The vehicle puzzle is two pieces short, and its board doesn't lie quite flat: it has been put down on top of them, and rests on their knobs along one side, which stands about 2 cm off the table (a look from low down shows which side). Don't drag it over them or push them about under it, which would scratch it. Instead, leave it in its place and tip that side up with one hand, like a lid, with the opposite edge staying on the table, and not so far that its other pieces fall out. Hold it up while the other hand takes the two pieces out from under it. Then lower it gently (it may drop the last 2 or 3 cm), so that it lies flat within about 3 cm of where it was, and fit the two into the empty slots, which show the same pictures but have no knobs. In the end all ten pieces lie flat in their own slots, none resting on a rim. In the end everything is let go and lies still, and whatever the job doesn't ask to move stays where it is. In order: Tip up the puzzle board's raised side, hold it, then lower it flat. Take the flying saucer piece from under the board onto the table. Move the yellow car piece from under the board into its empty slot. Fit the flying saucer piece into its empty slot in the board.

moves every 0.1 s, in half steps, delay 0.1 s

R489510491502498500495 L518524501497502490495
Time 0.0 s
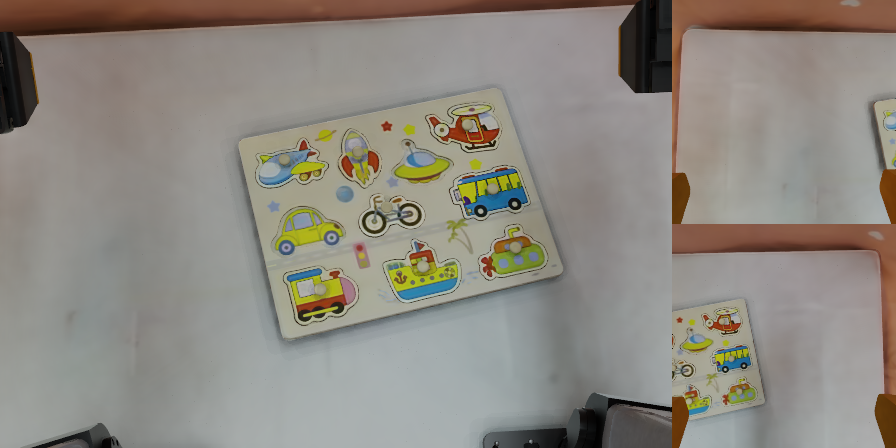C572 R569631325498588547600500506093 L430629316495587549600501508093

R478520480506498500495 L534548501492502479495
R468526469508498501492 L550568502488504469492
R461516467516498501492 L562566503493504463492
R466506475520500502495 L564554507497504466492
R466514475520502502492 L566550507499502464492
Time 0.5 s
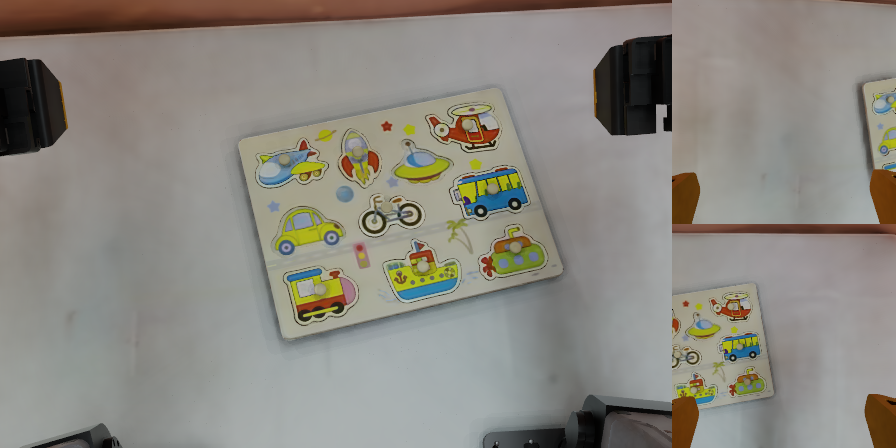C572 R564637319495588547600501509082 L435642315507592539599489508082

R462522473520502502492 L567546510501502462492
R460524473518502501493 L564546507501502462492
R458524471522502502492 L566546507499502462492
R456524470524504502492 L565544509499502462492
R455530466524506502492 L567546510499502462492
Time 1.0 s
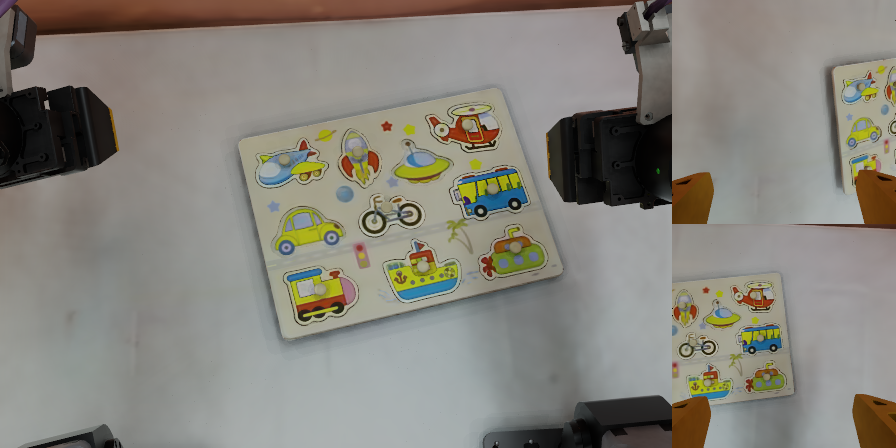C572 R554645311491585552599501515068 L445656315525591532595471509067

R457530466524508504492 L567550510497502460492
R458530471524510504492 L567552510495502459492
R460530471524512506492 L567554512493502459492
R479514488520516506492 L553536510495502467492
R481514488521518508492 L551536510495502467492
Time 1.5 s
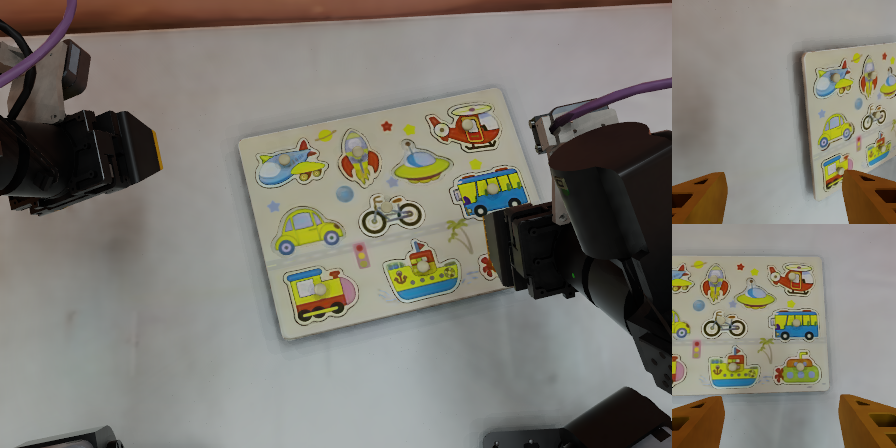C572 R542655300486581558597499524054 L455668315542587527588454511053

R475516486523520508492 L555540509495502465492
R458532471524512506492 L564556505491504461492
R477518484519516508492 L552540502493504467492
R485516491521522510492 L552536506495502467492
R479518488523522512494 L555538511497502466495
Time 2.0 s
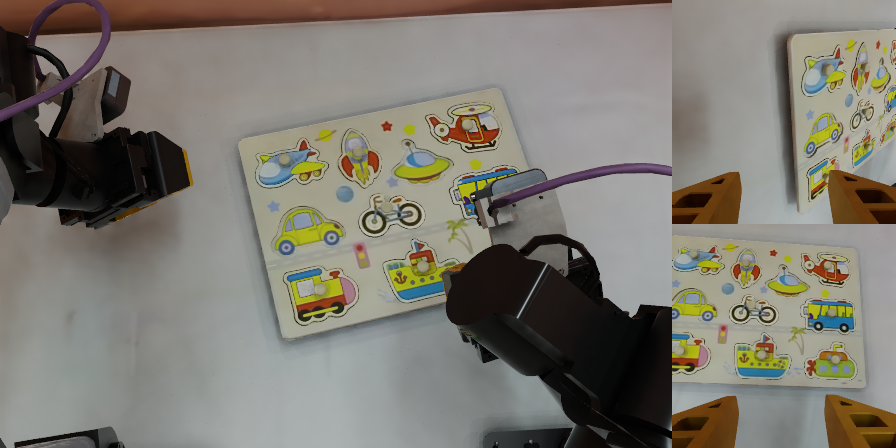C572 R533662293483577562596498529040 L461679315554581522581443514040

R460532471523514510500 L566554505491504461500
R475522484519516508500 L552542502492504469500
R479520490519520510500 L548532508496502474500
R475520488523520512500 L545526512502500478500
R460530473523512510500 L550538508498502480500
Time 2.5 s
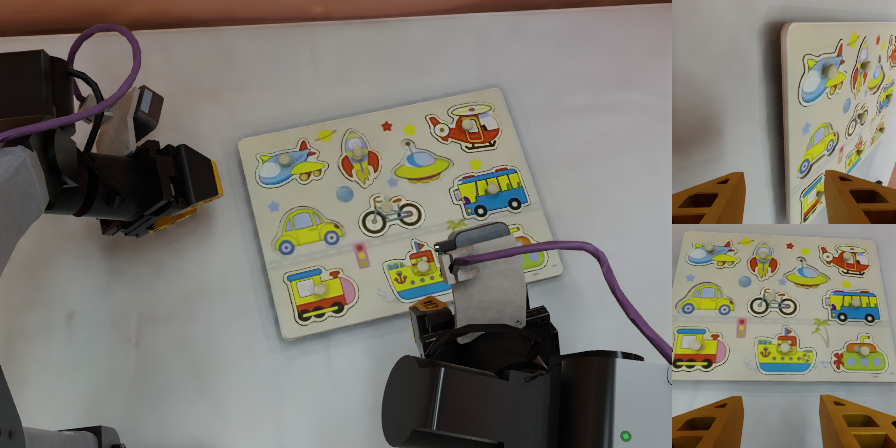C572 R526668287482571568597499526035 L469689316565573519572432515036

R473522484519512508500 L540530503495502482500
R479514490519512512500 L532522507497500486500
R481508492519510514500 L528514506501500488500
R479512488519506510500 L528514500499500488500
R483512491517506507500 L526516496497502490500
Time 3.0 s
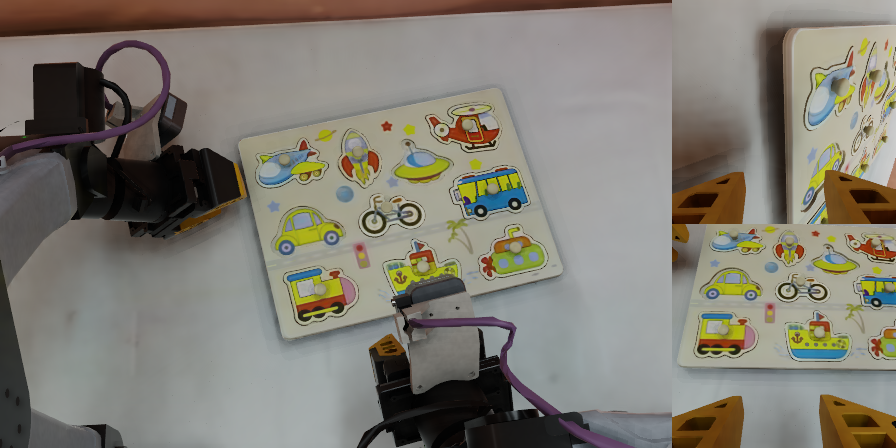C572 R517675280481567572597499526035 L474695318568571519569429515036

R490506497515506507500 L522512496497502490500
R492500501515506507500 L518506495497502490500
R496498504516504505500 L517502493497502492500
R496500502516502501500 L515500491495502492500
R496498502516502501500 L515500489495502492500
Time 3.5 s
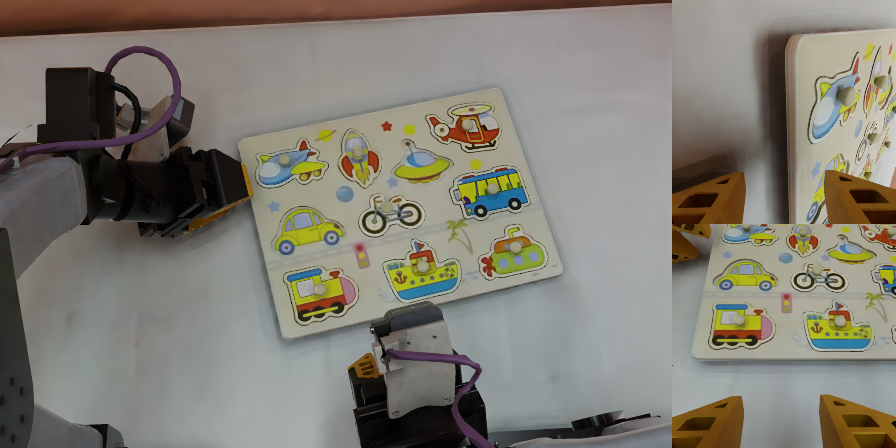C572 R514679277481564574597501524035 L475697319568570520569429515036

R498498502516502501500 L513500487493502491500
R496498502514502501500 L513500487493502491500
R500494504514500501500 L513500489495502492500
R501490508514500501500 L509500491495502494500
R505488510514500501500 L507500493
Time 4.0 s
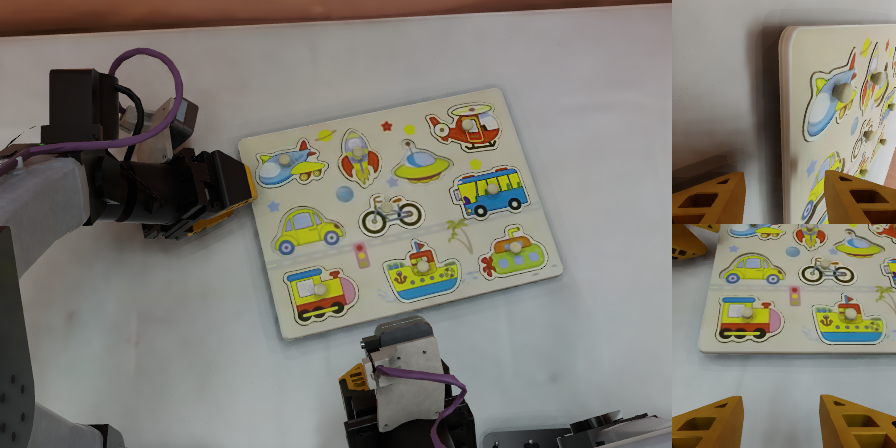C572 R512681275481563575597501524035 L476697318570569519567428515036

R507488511512500499500
R507488511512500497500
R509488511512500497500
R509490511510500497500
R509494509508500495500
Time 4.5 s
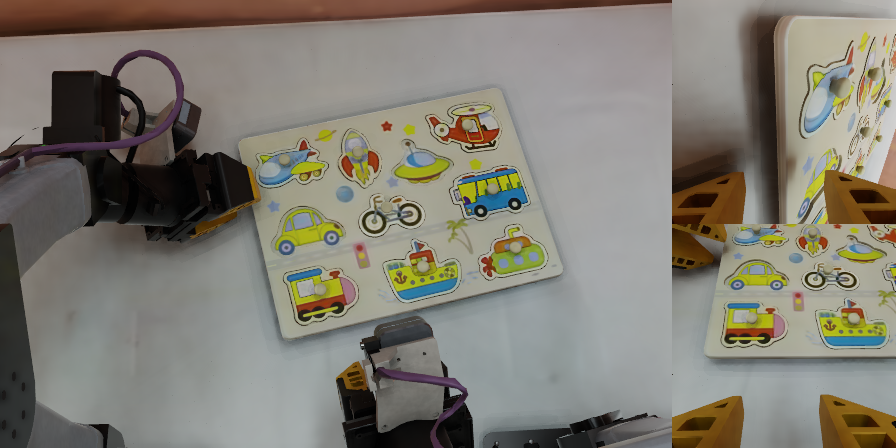C572 R511680276479561577597503524035 L477697318572568518566426516036

R511496507506500495500
R510500505504500494500
R508502503
R506502500
hold
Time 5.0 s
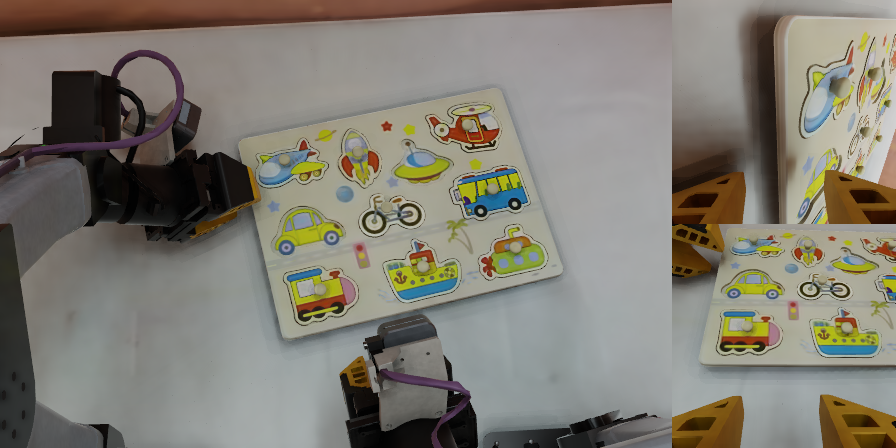C572 R512679277480558579597500524035 L477697318572568518566426516036

hold
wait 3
L504502502
L510504503502502502500
L516504503
L518508505
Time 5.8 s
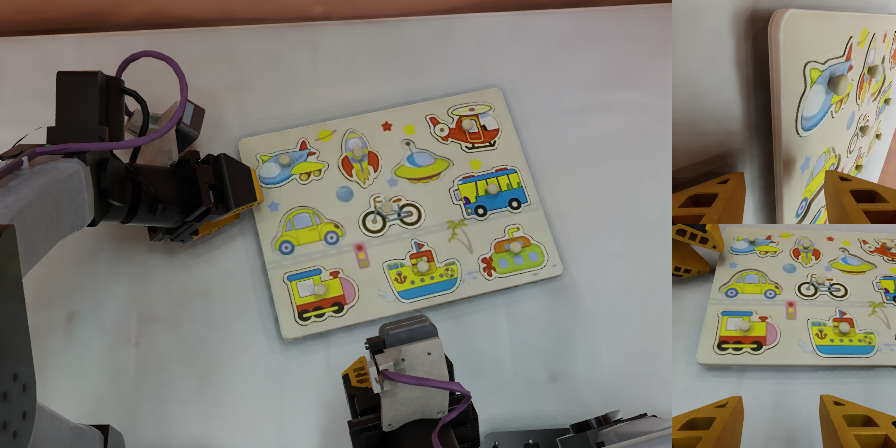C572 R512679277480558579597500524035 L479697317572568517566426516036

L513508511
L511510515504496502500
L509510515504496502500
L507510515506496502500
L505508514506496498500
